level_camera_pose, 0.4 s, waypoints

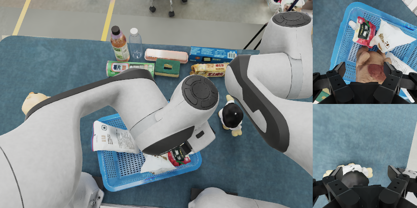R 331 676 228, 18 95 -25, 14 -28 -95, 85. L 52 686 149, -7 100 0, -81 -6 -58, 73. Camera 906, 0 94 33, 100 0 0
R583669307518595475514472405085 L513671287493600500419494442073

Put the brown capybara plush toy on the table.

L514675288487599502417490444050
